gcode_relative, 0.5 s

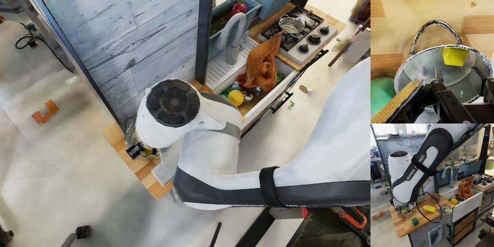R 733 360 68, 32 8 -94, -3 100 7, 44. Camera 508 423 616, 33 -30 -90, -67 -74 0

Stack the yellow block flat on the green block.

G91 G1 X-1.0 Y2.3 Z-11.4 A0.0 B0.0 C0.4 S43.7
